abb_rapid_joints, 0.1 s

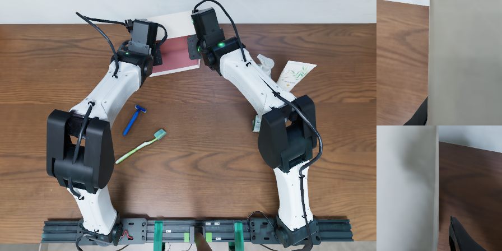R joints 26 133 115 -28 10 10, 575 -11 132, 69 13 -71, 20 -98 1, 20. L joints -15 117 90 -21 -16 -18, 539 169 132, 69 13 -71, 18 -98 0, 18. Camera 65 33 788, 32 0 -95, 0 -100 0
T_ROB_R: MoveAbsJ [25.9,132.8,115.0,-27.8,10.2,9.8], vmax, fine, tool0;
T_ROB_R: g_MoveTo 19.5;
T_ROB_L: MoveAbsJ [-14.7,116.7,89.8,-20.8,-16.3,-17.9], vmax, fine, tool0;
T_ROB_L: g_MoveTo 18.3;

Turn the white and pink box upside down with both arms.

T_ROB_R: MoveAbsJ [26.1,132.0,114.1,-27.4,10.1,9.6], vmax, fine, tool0;
T_ROB_R: g_MoveTo 20.2;
T_ROB_L: MoveAbsJ [-14.8,115.8,88.6,-20.4,-16.5,-17.8], vmax, fine, tool0;
T_ROB_L: g_MoveTo 20.4;
